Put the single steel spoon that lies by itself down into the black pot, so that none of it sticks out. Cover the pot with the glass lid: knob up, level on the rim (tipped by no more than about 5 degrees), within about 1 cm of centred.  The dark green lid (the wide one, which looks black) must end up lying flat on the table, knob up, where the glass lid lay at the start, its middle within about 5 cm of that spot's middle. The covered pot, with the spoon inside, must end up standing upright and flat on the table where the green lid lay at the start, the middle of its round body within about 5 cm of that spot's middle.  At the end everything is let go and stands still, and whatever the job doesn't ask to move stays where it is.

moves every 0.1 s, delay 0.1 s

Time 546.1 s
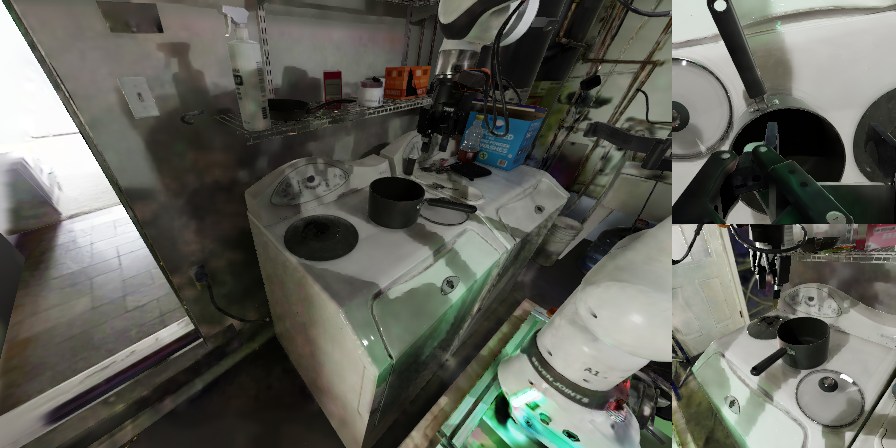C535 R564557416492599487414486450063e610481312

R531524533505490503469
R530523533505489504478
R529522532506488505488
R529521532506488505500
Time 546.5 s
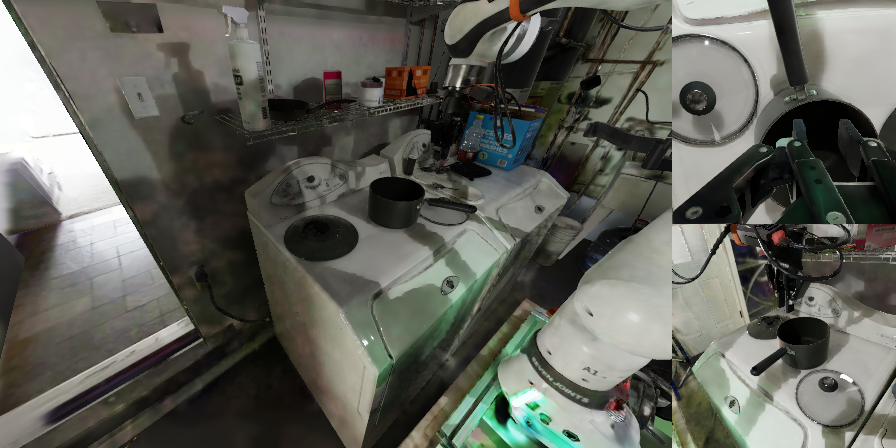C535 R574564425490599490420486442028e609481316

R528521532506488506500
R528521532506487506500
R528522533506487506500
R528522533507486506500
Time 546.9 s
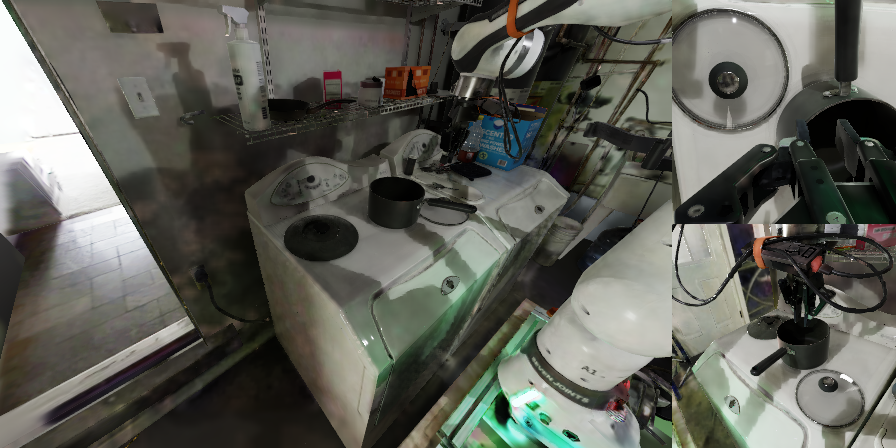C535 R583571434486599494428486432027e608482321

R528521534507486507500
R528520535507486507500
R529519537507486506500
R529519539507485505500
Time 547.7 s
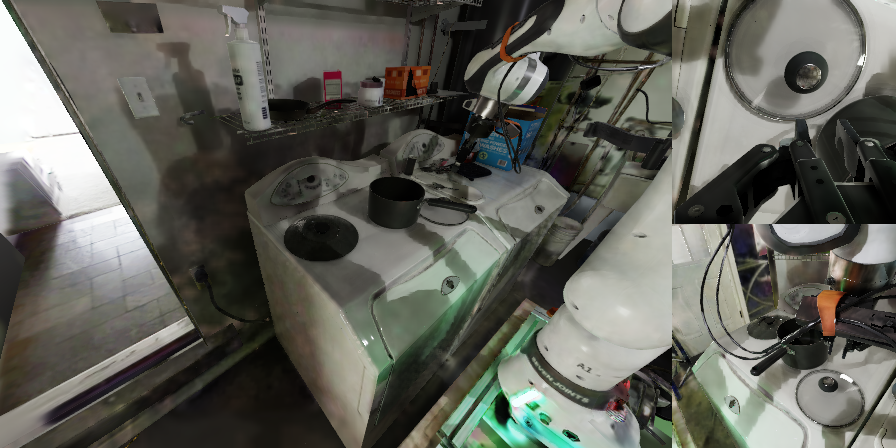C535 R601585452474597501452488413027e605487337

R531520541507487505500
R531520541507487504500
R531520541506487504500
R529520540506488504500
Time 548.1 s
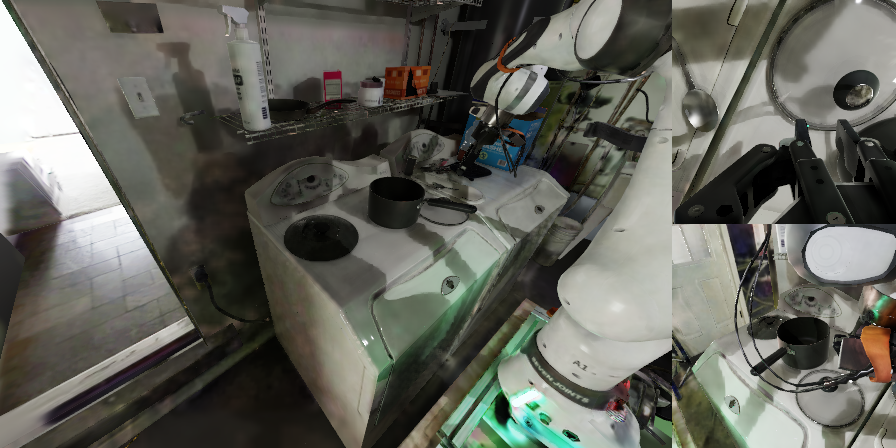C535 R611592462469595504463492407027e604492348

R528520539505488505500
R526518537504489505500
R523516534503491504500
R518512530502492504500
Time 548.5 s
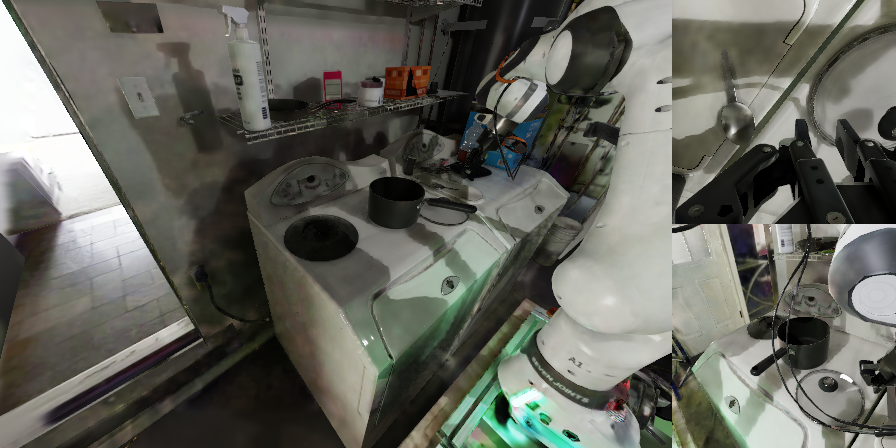C535 R620598471466594506472496404027e606499358

R514509526501494503500
R510506522501495503500
R508504519501496502500
R506502516501497502500
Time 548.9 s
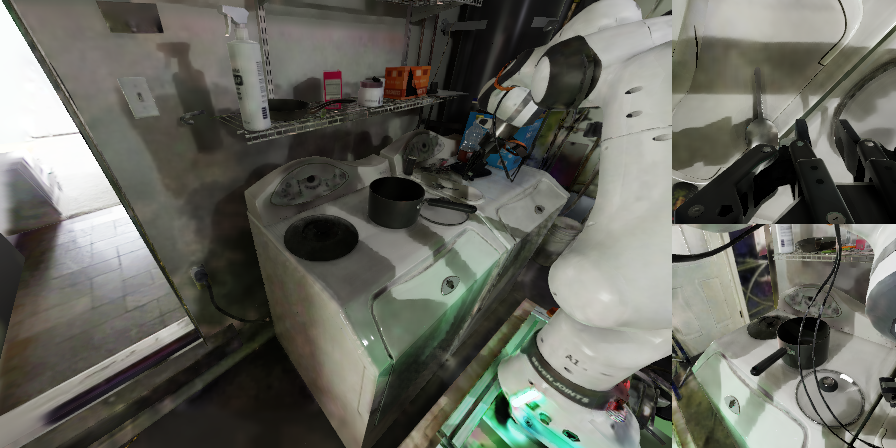C535 R624602476465594505475496403027e608504364

R505501514501497503500
R503499511501497503500
R503499510501497503500
R503500509501498503500
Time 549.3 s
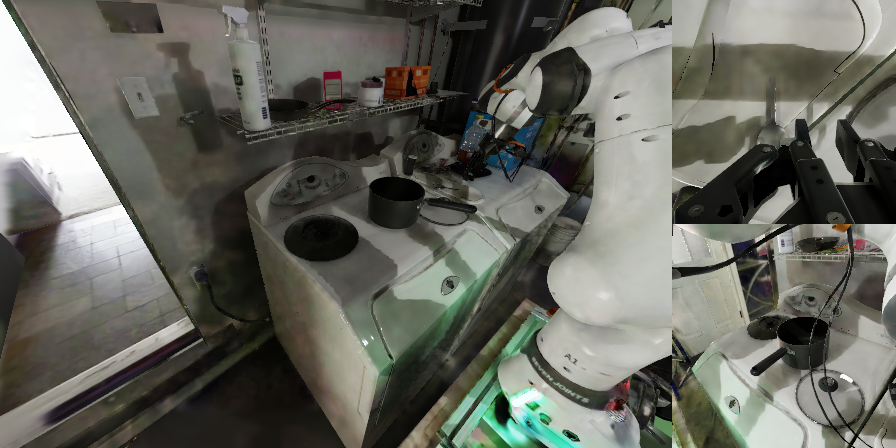C535 R626603479465594505476497403027e609507367

R503500510500498503500
R502499508500498502500
R501498507500498502500
R499497506501498502500
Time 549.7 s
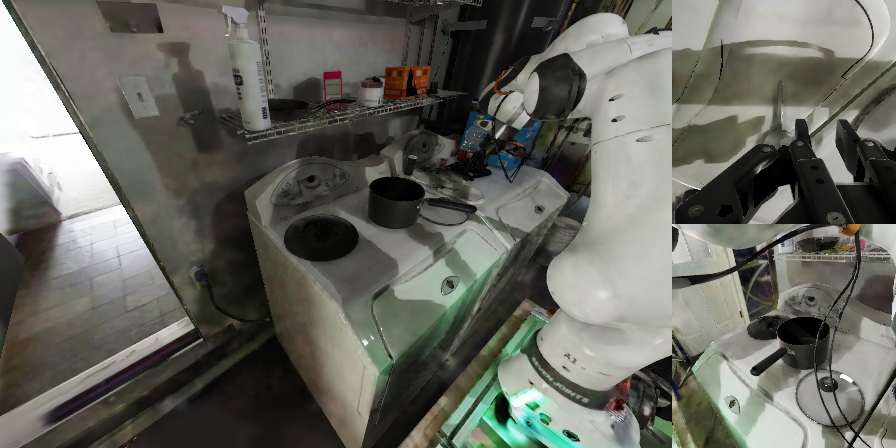C535 R627604481465594505476497403027e610509369

R498497504501498503500
R498496504500498503500
R499496503500498503500
R500497503
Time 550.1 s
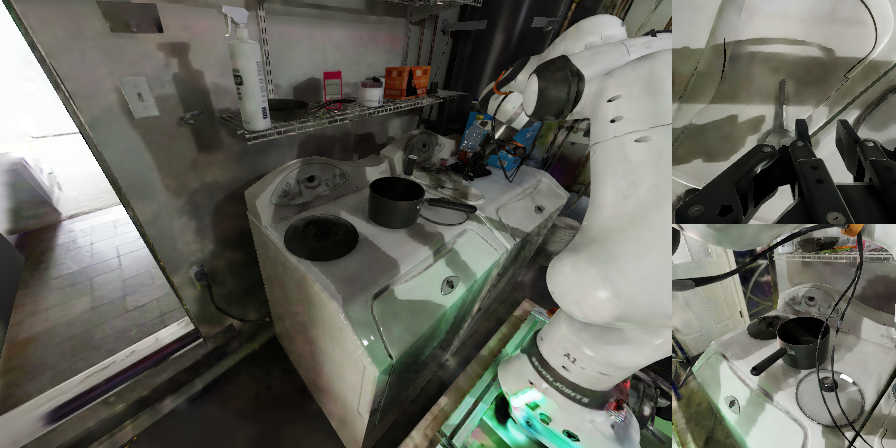C535 R627604481464593505477496403027e610509369

R500499503
hold
hold
hold
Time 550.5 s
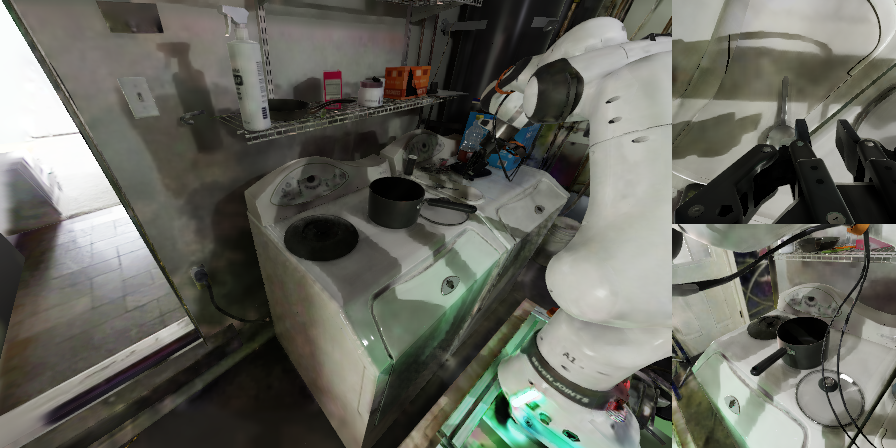C535 R627604482463593505478496403027e611510370

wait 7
R497506504500501500500
R494512509
R492520515500502499500
R491527520500503499500
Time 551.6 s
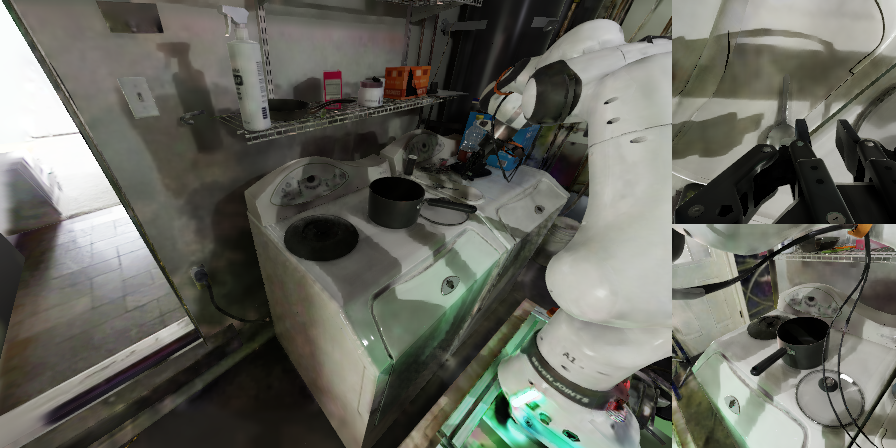C535 R626605482462592504478496402027e611512371

R493530521501503499500
R496530520501504498500
R498526517501504498500
R500517514501504498500
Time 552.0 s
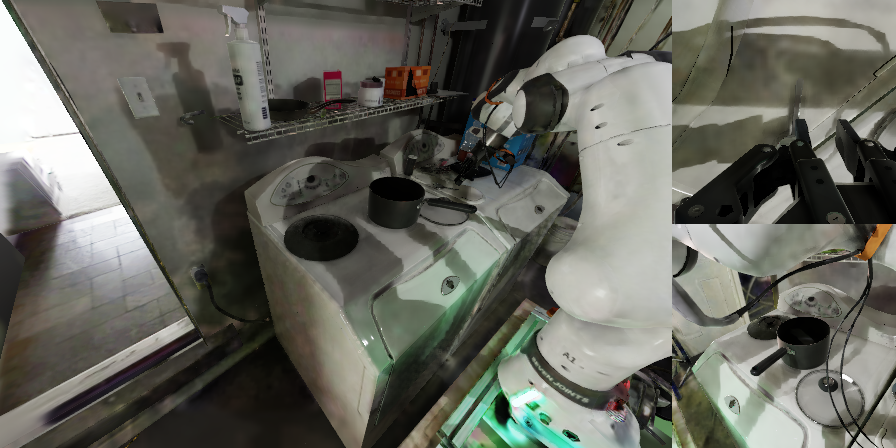C535 R623614486462592504478495403027e610516374

R501513512501503498500
R502511510502503499500
R502511509502503499500
R502512509502503499500
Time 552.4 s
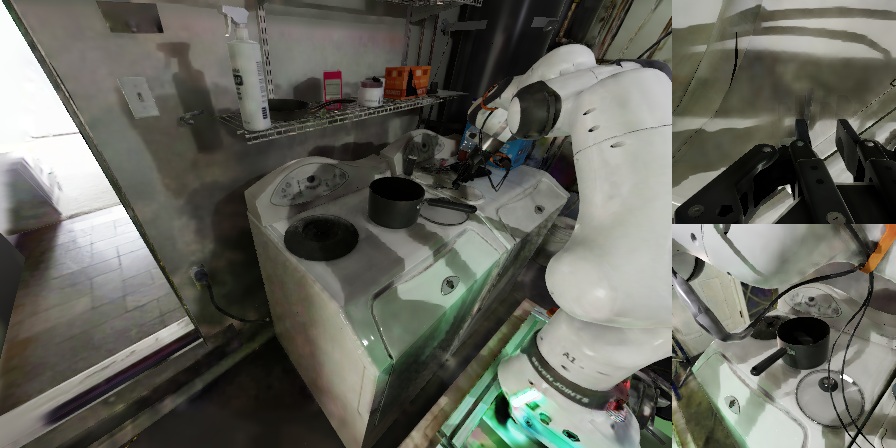C535 R622617487462592504478495403027e610519376

R502510508502503499500
R502510507502502499500
R502510507
R502510507
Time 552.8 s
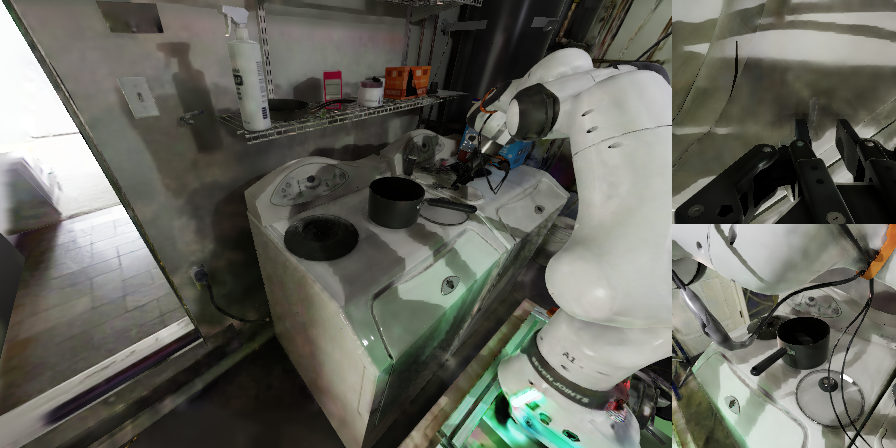C535 R622620487462592504477495403027e610520377

R502508507
R502506507
R502505507
R502505507
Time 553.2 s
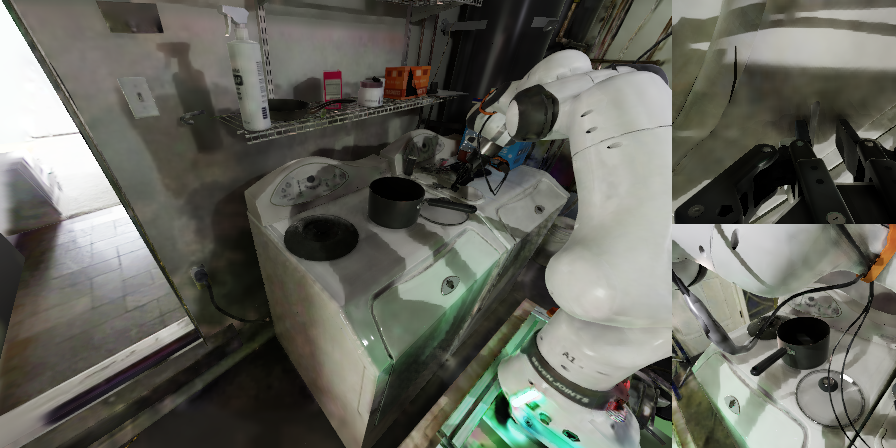C535 R623620488462592505476495403027e610520377

R502505505
R501505503
R501504501
R501504500
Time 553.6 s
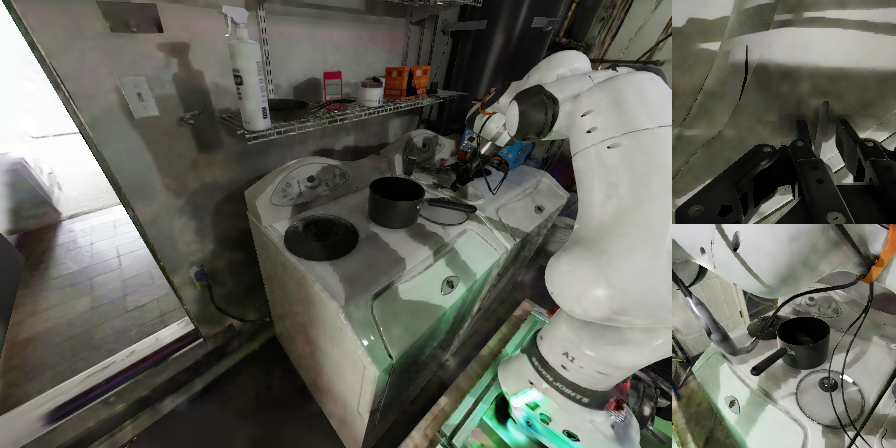C535 R623620489462592506476497403027e611520377

R501504500
R500504500
R500504500
R500504500
R500504499
R500504499
R500504499
R500504499
R500503499499500499472
R500502500499500499472
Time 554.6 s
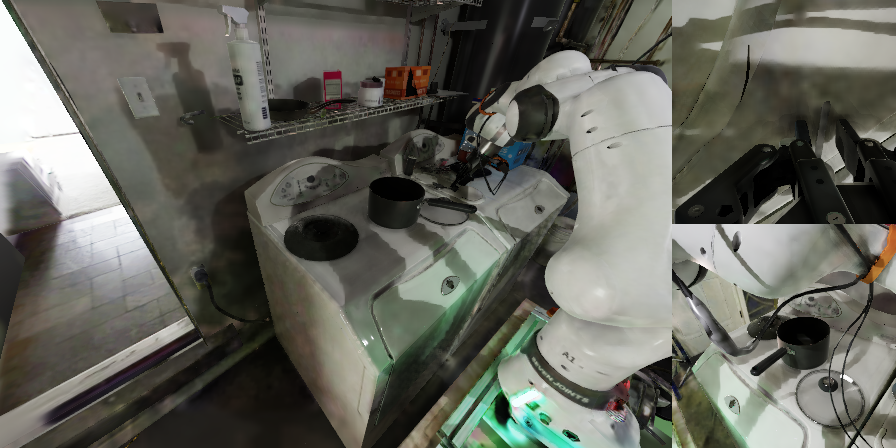C535 R623620489462592507476497403026e611520377

R500502499499500499475
R499502496498500500484
R499502494498500500493
R499502493497500500495
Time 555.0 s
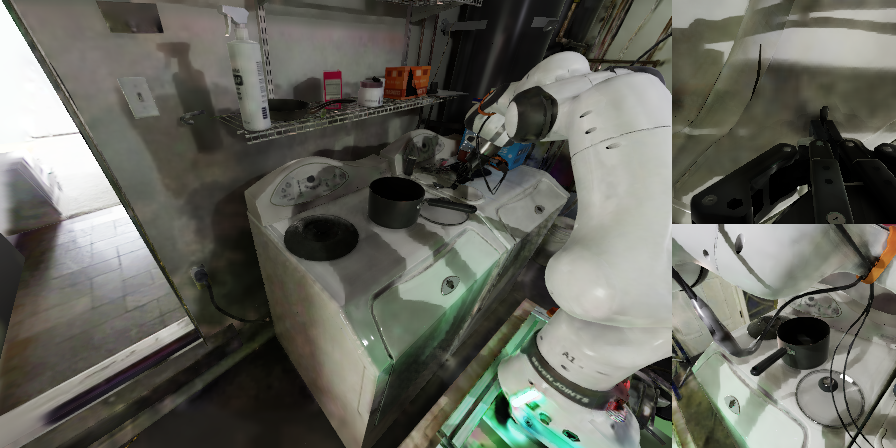C535 R623620491463593508475499403005e610521377

R499502493497500500495
R499502493497500500495
R499502493
R499502493
R499502493
R499502493
R499502493
R499502493
R499502493
R499502493
R499502493
R494493490
R489484487
R482472483
R475461478
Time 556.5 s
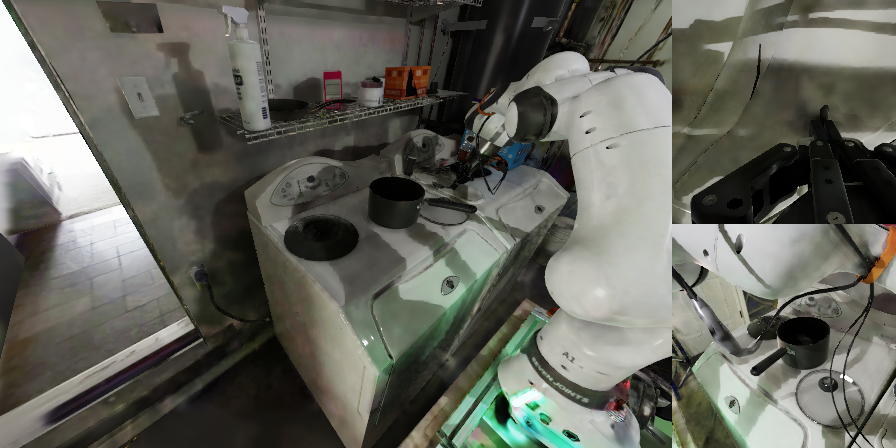C535 R622620491463593508475498403005e610520377

R471450473497501500495
R470443469497503499495
R470441465496506498495
R470444462494509496495
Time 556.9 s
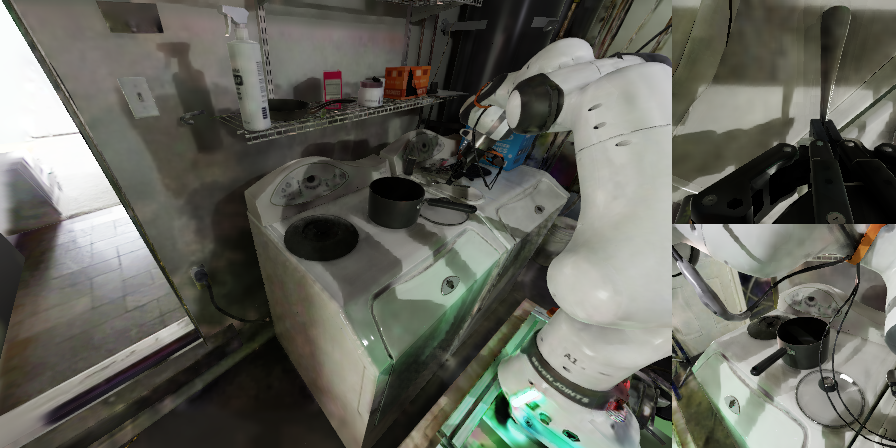C535 R615613488464593507474497404005e607515373

R469448460493512495495
R468452460493514494495
R468456460493516493495
R468458461493517493495
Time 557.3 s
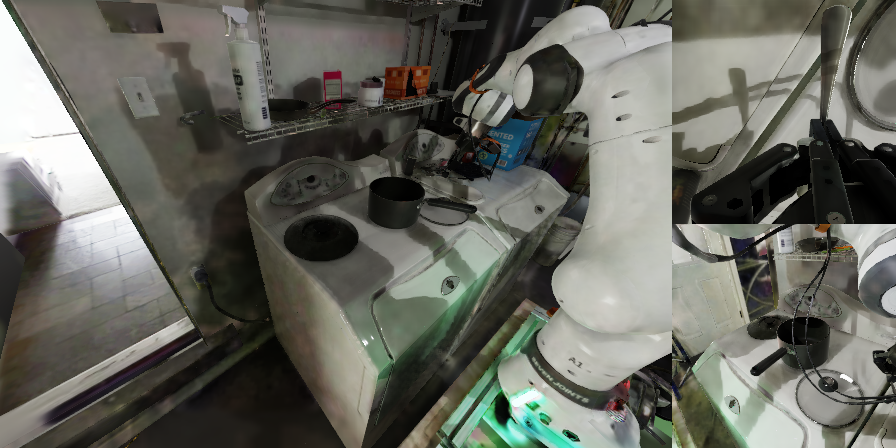C535 R604601480470595503462491408005e601505364

R468460461493518493495
R469462462493518493495
R470464462493519492495
R471466462492519492495
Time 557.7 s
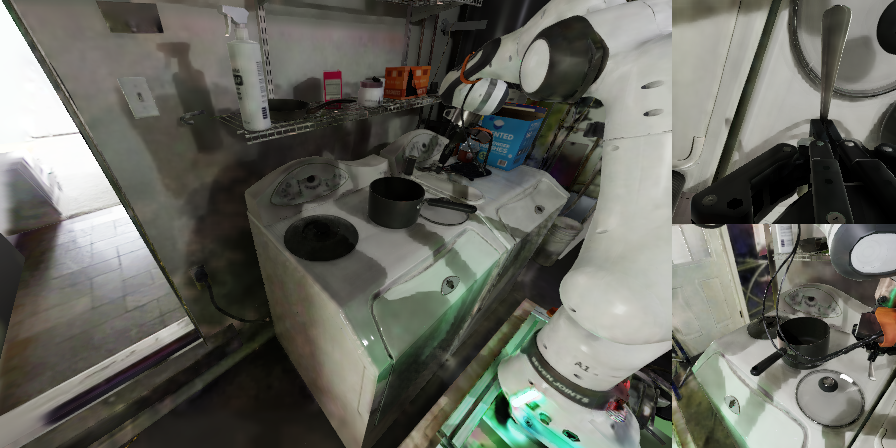C535 R593593473479598501446489417005e596498357

R471467461492520492495
R472467461491520493495
R474467461491520493495
R475467462491520492495
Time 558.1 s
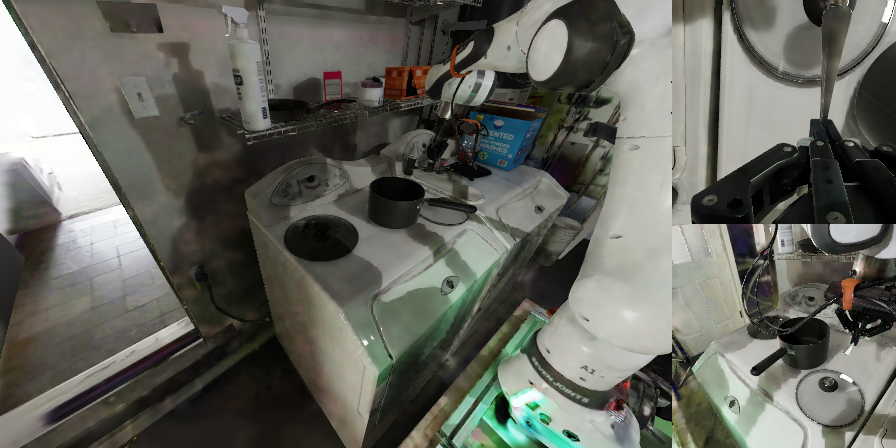C535 R582588466487599496430488430005e593495351

R476468462490520492495
R476467463490520492495
R476466465491520492495
R476465467491519491495
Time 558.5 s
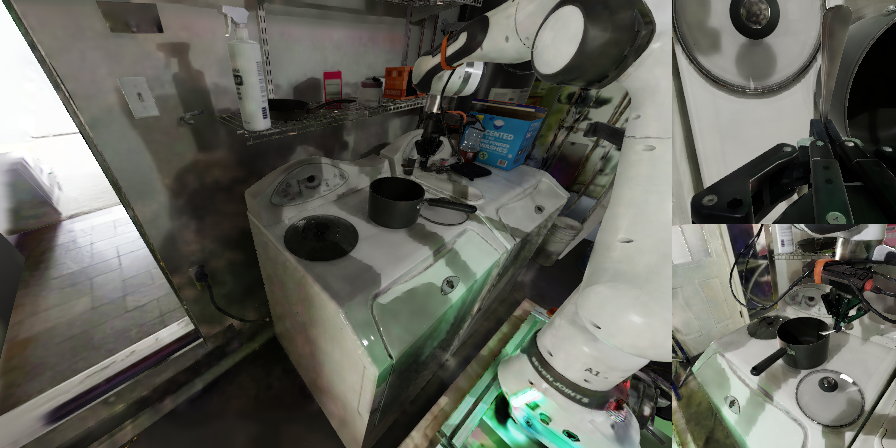C535 R573583458492599490418487444005e591493348

R474464468492518491495
R473465468492517491495
R472466467492517491495
R472468467492517491495
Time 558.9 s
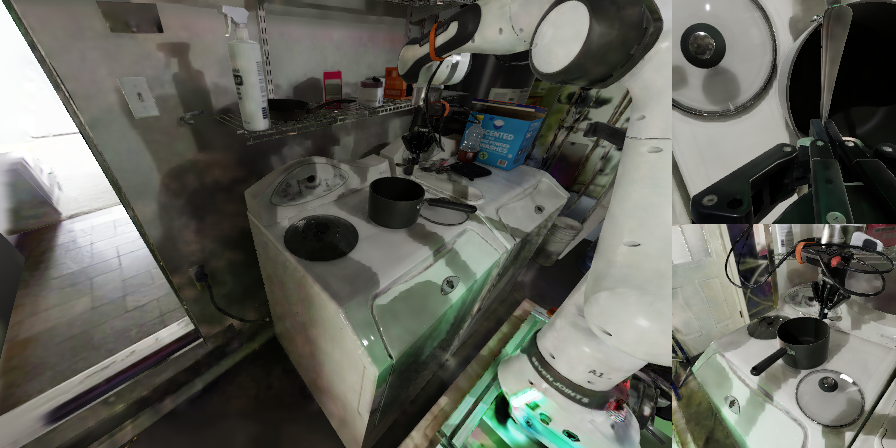C535 R563578450497598482409490460005e588493346

R483474475495513493495
R485479478495513493495
R488483480494513493495
R489484480494513493495
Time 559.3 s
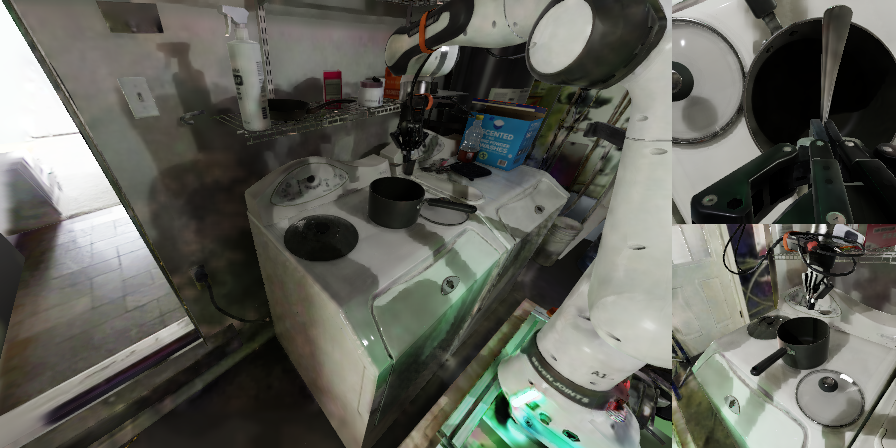C535 R554573443500597476404494474005e585493345

R490490484495511493495
R491494487495510494495
R494496488496508495495
R495495490496507496495
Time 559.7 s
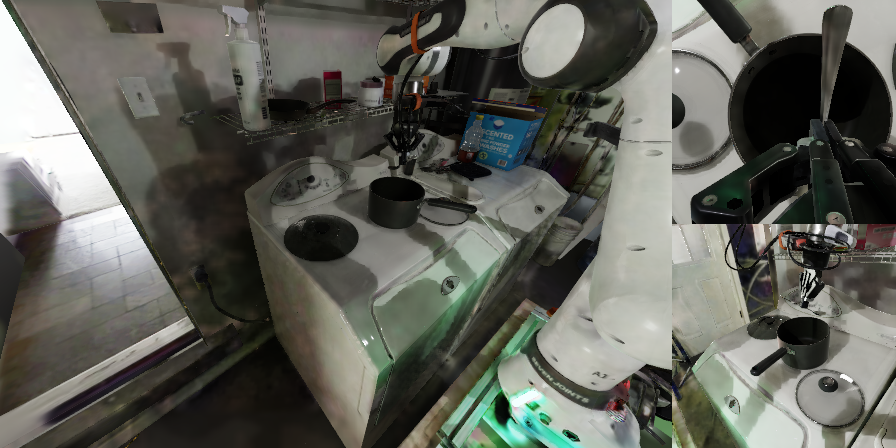C535 R550574440503596472402498483005e583494346

R496493491497506497495
R498493492497505498495
R499493492498504499495
R500494493498503500495
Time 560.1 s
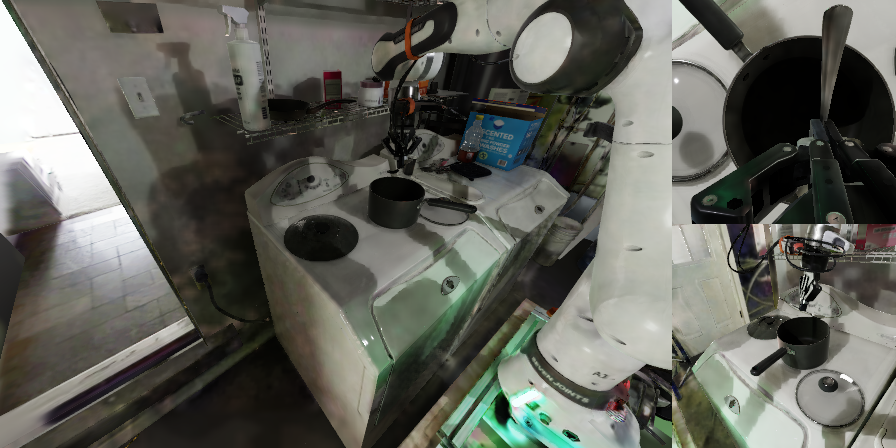C535 R549577439505595470401501487005e582495347

R500493493
R500491493
R500489493
R500488493
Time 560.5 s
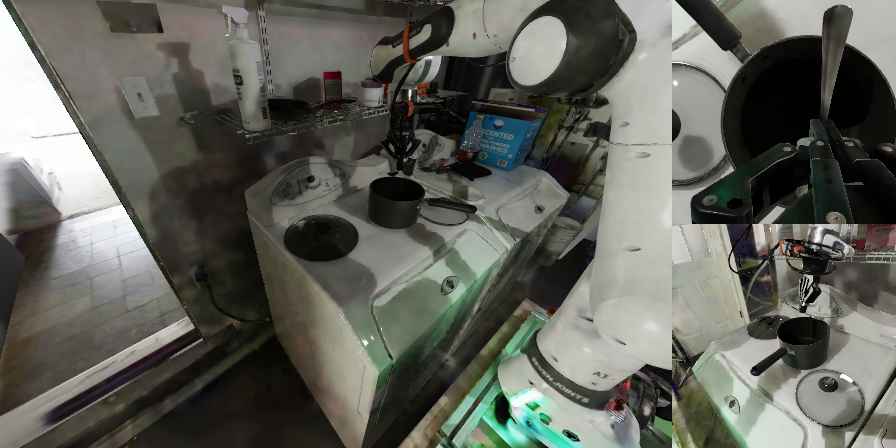C535 R549579439505595470401501487005e581496347

R500488493
R501488493
R501489494
R501491495
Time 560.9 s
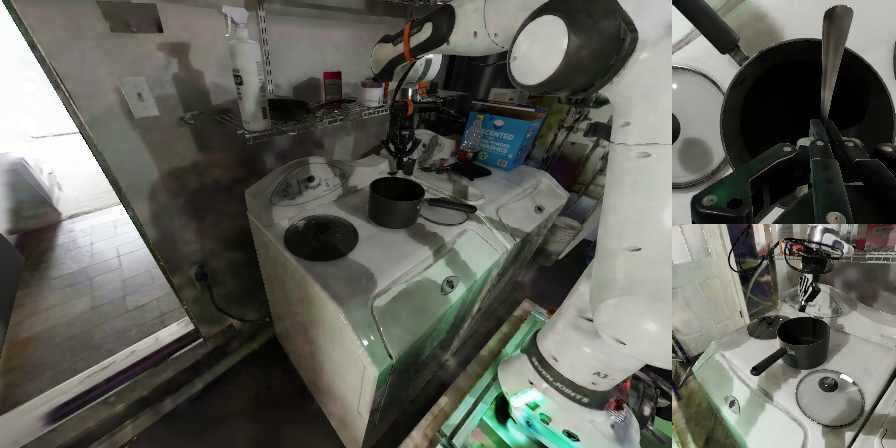C535 R549577438504595469401501488005e581495347

R501495497
R501499498
R500502499
R500503499
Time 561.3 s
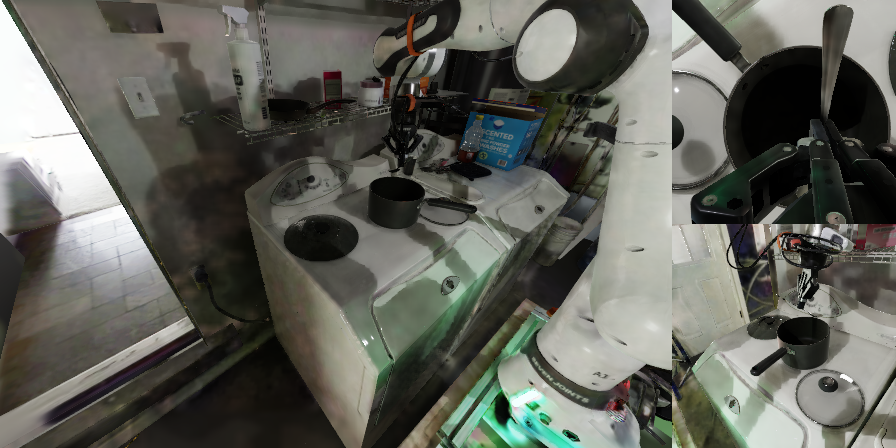C535 R549575437503595469401500489005e582495346

R500503500
R501503500
R501503500
R501502501
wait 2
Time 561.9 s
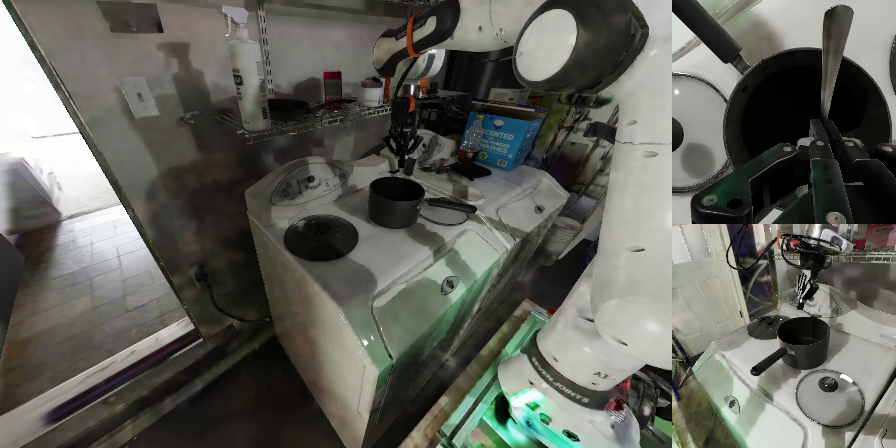C535 R549576437504595468401500489005e582495346

hold
R500509502
R500517502
R500530502
R499539504
R499545504
R498546503
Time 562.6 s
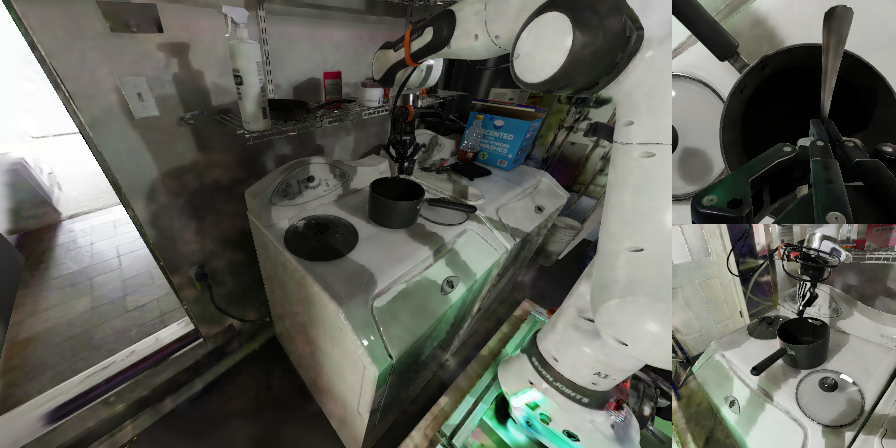C535 R550585437504595468400501490005e581495347

R498546503
R498543503
R498531503501498502495
R498526503501498502495
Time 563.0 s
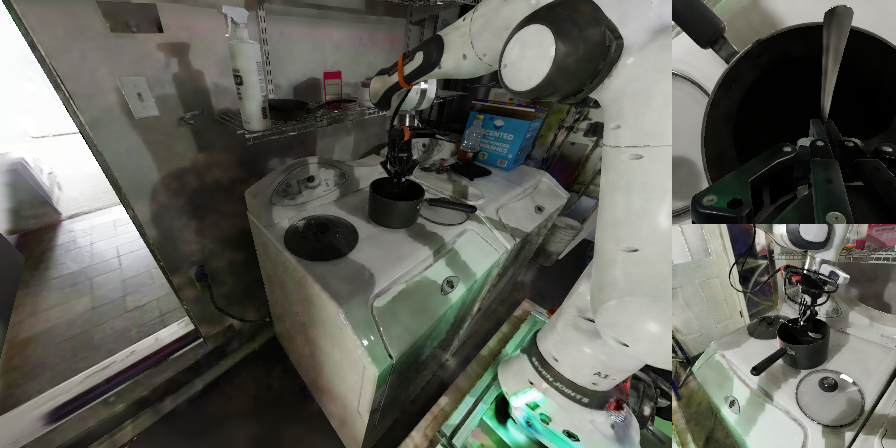C535 R550596437505595468400502491005e579497348

R497522503502497502495
R497521503502497502495
R497518503501497502495
R498516503501498502495
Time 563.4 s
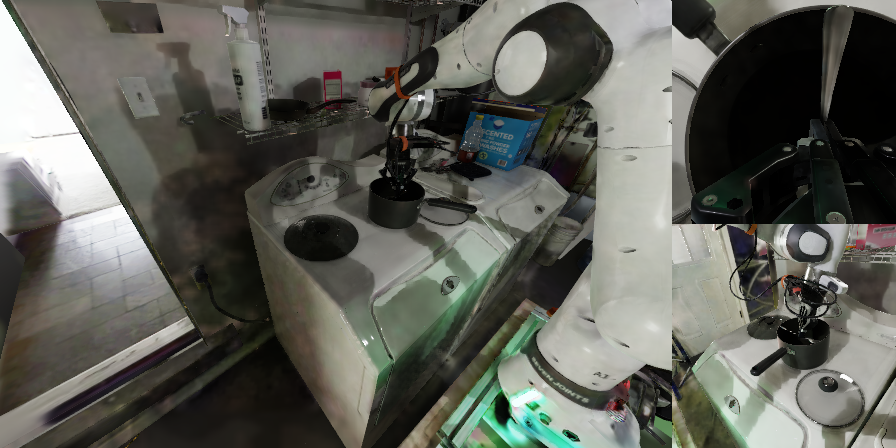C535 R550602437505595468400502491005e578498349

R498515504501498502495
R498514504501498502495
R498512504501497502495
R497512504501497502495
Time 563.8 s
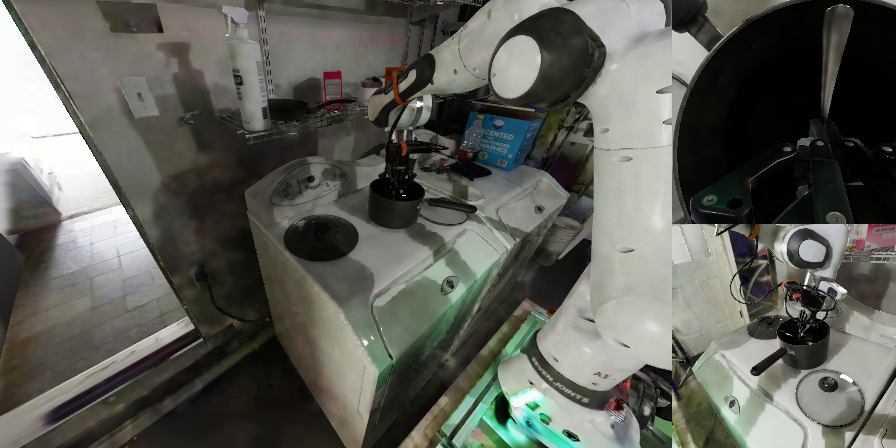C535 R550606436505595468400502491005e577499350

R497512504501497502495
R497511504501498502495
R498508504501498502495
R498506504501498502495
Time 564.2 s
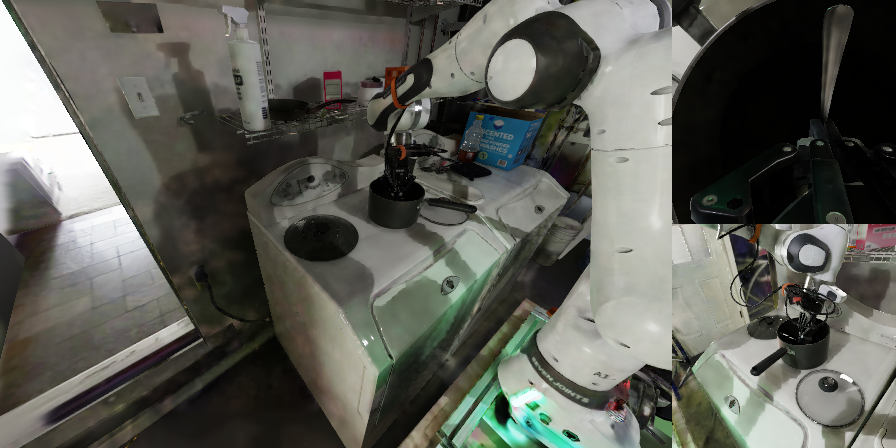C535 R550608436505595468400502491005e577500351

R498504504501498502495
R498503504501498502495
R498503504501498502495
R499503503501498502495
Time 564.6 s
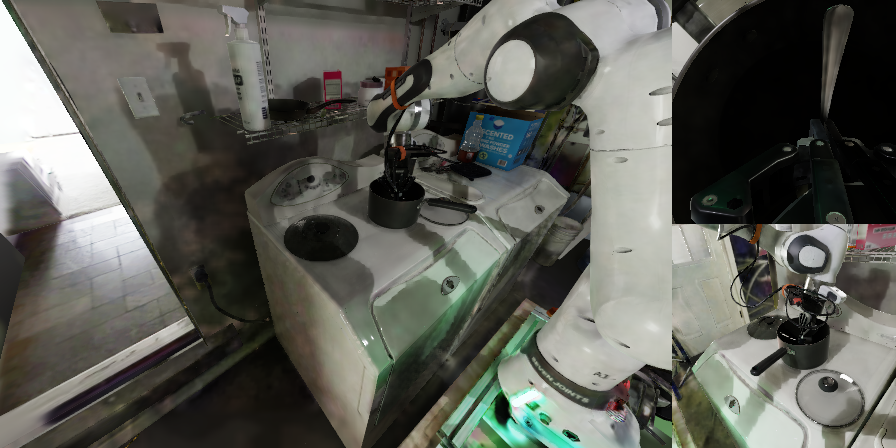C535 R549609437505595469401502490005e577500351

R500503502
hold
hold
hold
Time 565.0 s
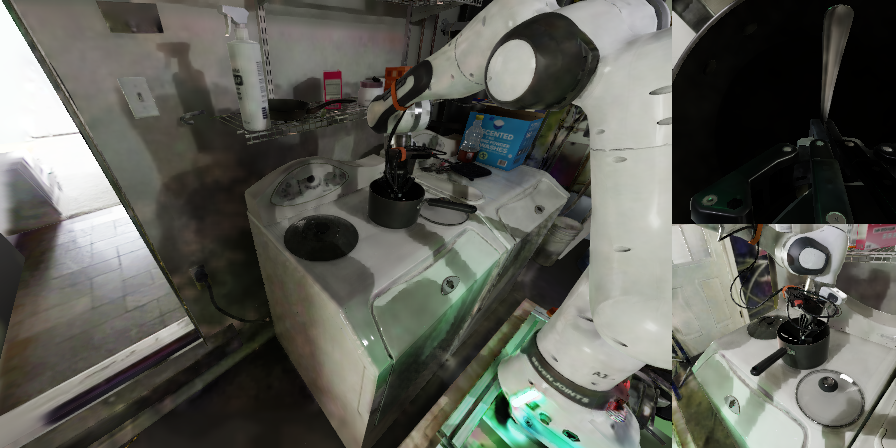C535 R549610437504595469401501489005e577500351

hold
hold
R499499500500500500540
R500499500500500500540
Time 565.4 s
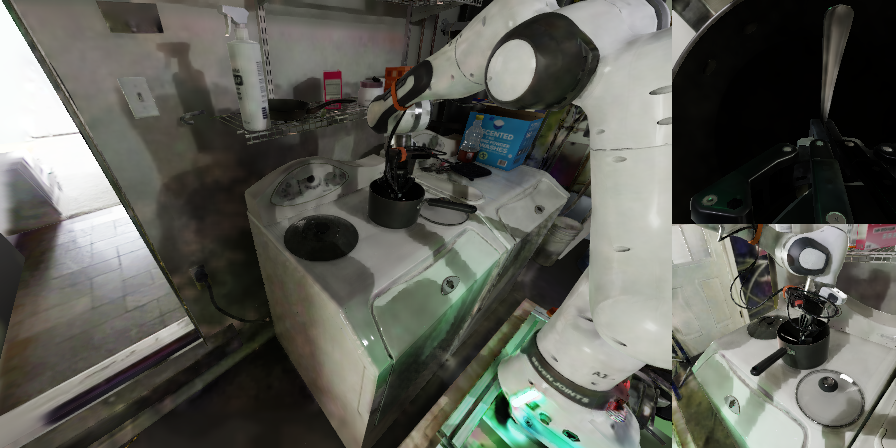C535 R549610437504595469401500489005e577500351

R500499500500500500540
R500499500500500500538
R500499500500500500529
R500499500500500500521
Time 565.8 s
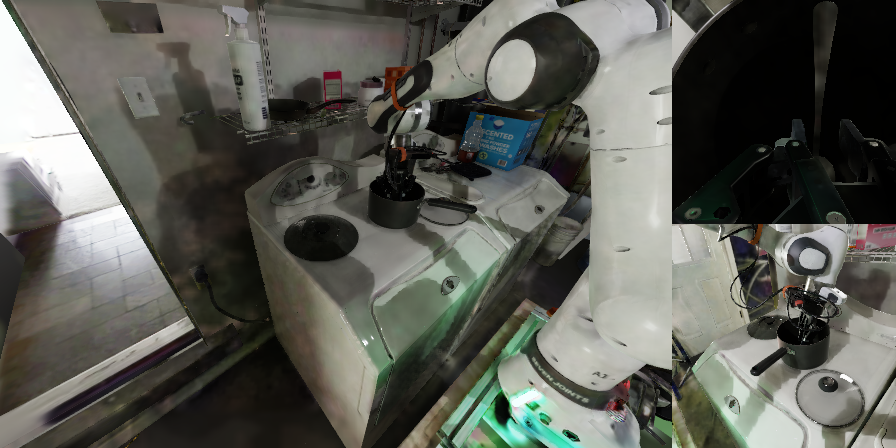C535 R549610437504595469401500489040e577500351

R500499500500500500512
hold
hold
hold
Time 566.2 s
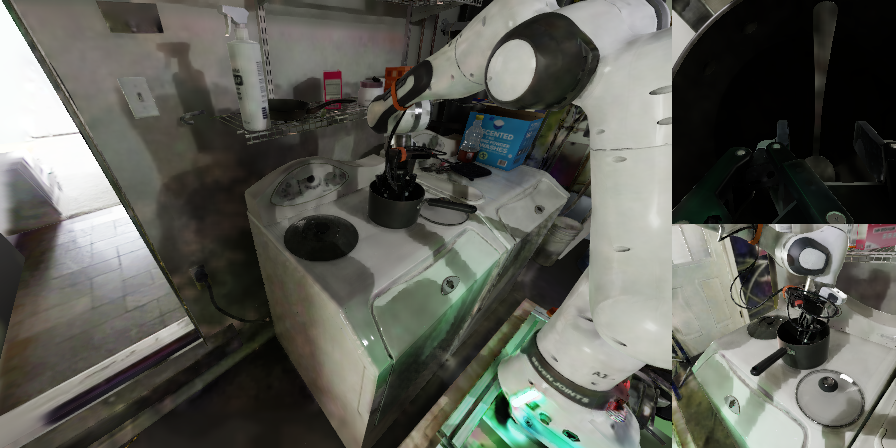C535 R549610437504595469401500489053e577500351

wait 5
R499489500
R497480499
R498467499
R499457496
R505452496
R512451497
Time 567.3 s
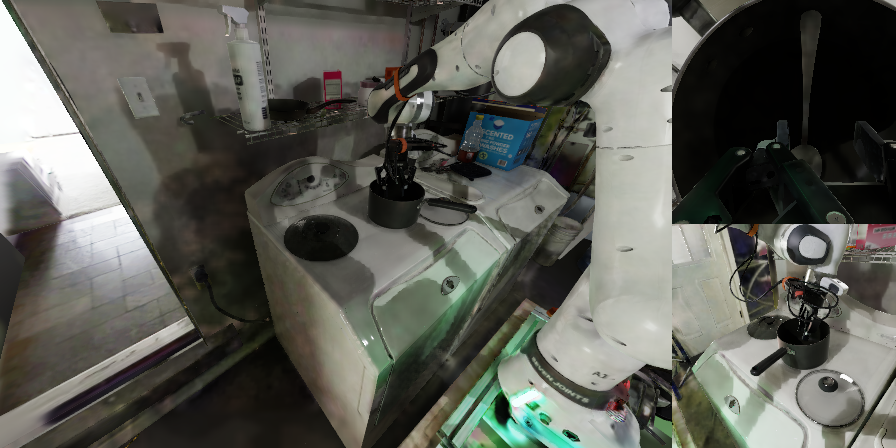C535 R547600438501595470401498488053e579498349

R523455499501500497500
R531460500503499497500
R540470501504498497500
R545478500505496498500
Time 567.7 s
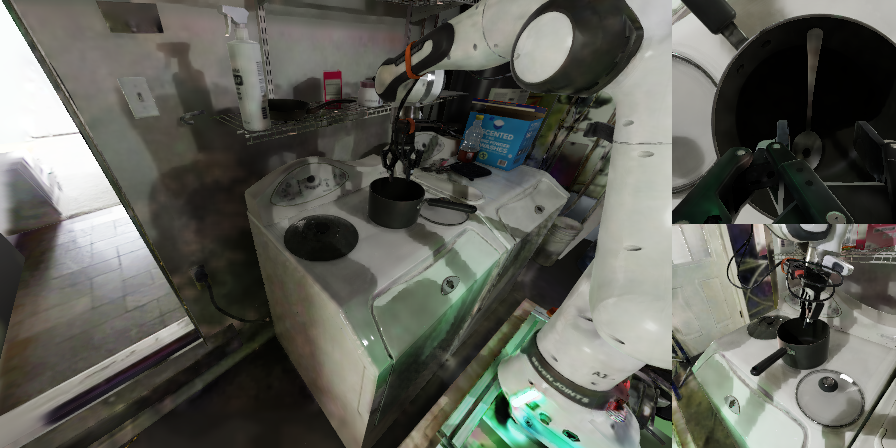C535 R552588440501596473401498488053e583495346

R550489499506495499500
R551496500507494499500
R550503500507495500500
R549507500507495500500
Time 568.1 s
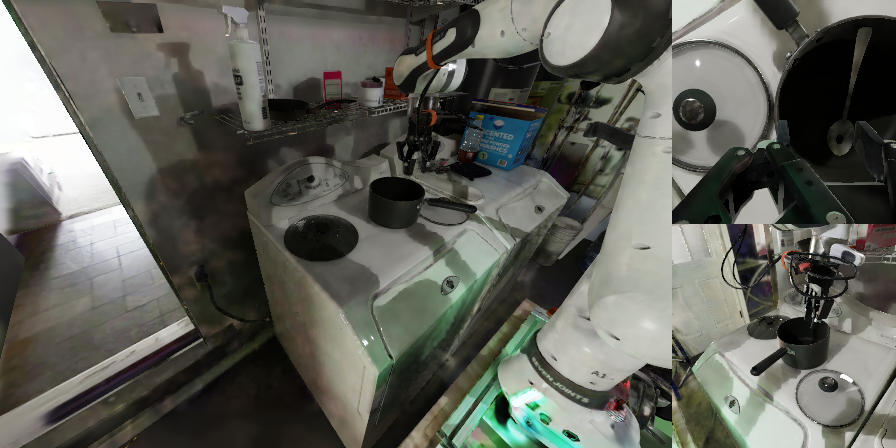C535 R565583443502598479401498484053e589491343

R548510500507495500500
R548512501508494499500
R546516501508494499500
R545519500508494500500
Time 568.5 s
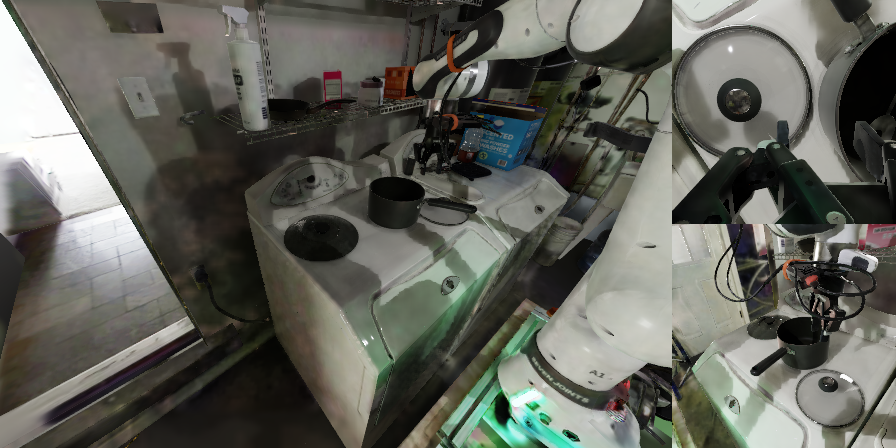C535 R580586446501599488402499480053e594488339

R540522499508494500500
R534523498507495500500
R527521497506495500500
R520519497505496499500
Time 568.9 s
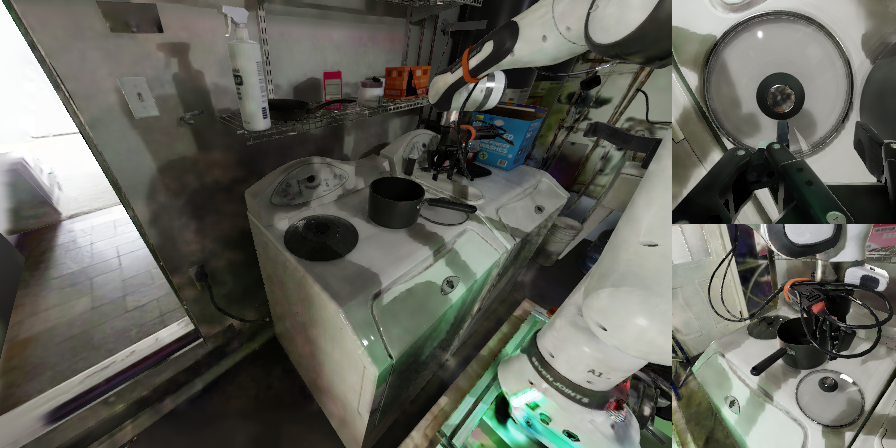C535 R590592448500600494403498476053e597487338

R514517497504497499500
R511514497503497499500
R509512497502497499500
R509510497502498499500
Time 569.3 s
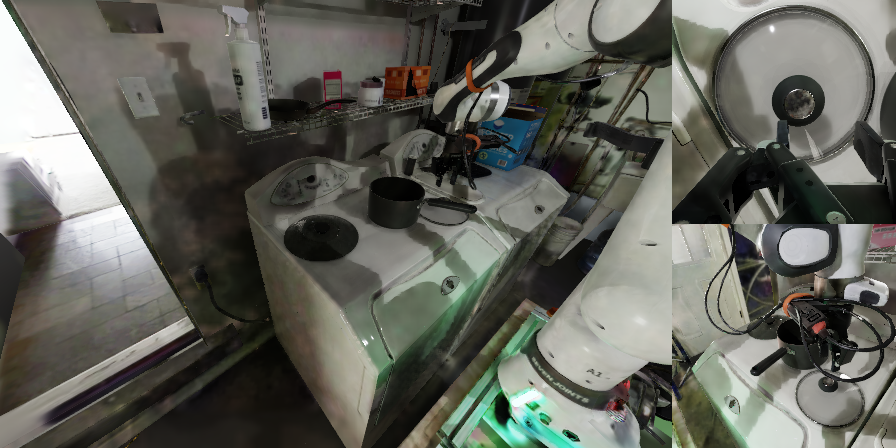C535 R594597448500600498403499474053e598487338

R508507497
R507508498
R507509498
R507510498501498499500
